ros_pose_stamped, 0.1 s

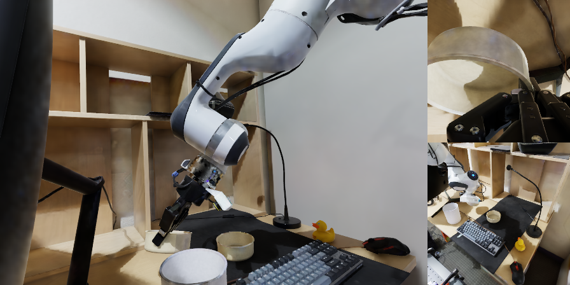R 616 293 131, 20 59 -78, -75 61 27, 6. Camera 111 450 331, 84 -54 5, -54 -84 -5
pose: {position: {x: 0.6163, y: 0.2930, z: 0.1313}, orientation: {x: -0.366, y: 0.870, z: 0.247, w: 0.218}}
gripper: {position: 0.0061}

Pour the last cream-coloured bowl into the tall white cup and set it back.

pose: {position: {x: 0.6340, y: 0.2838, z: 0.0898}, orientation: {x: -0.437, y: 0.849, z: 0.148, w: 0.257}}
gripper: {position: 0.0000}
